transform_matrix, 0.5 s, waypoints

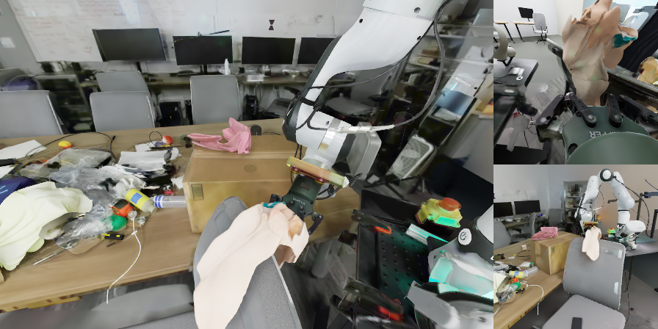R 390 123 327, 7 90 -42, 100 -4 8, 53. Camera 336 431 764, 37 -72 -59, -88 -47 3
matrix: -0.059 0.996 0.074 0.390 0.427 -0.042 0.903 0.123 0.902 0.085 -0.423 0.327; gripper: 0.053

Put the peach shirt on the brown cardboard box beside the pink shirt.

matrix: -0.055 0.997 0.063 0.379 0.387 -0.037 0.921 0.103 0.920 0.075 -0.384 0.453; gripper: 0.013
